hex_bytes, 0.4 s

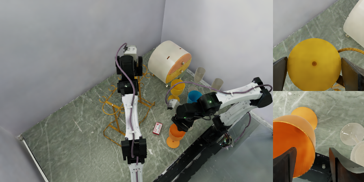R 227 990 465, -43 88 19, 46 4 89, 45. L -38 804 708, 1 32 95, 100 0 -1, 75. Camera 1153, 0 82 57, 100 0 0

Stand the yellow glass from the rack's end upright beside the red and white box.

8FF8495B288585589279C81378783B7FB8FA80150A
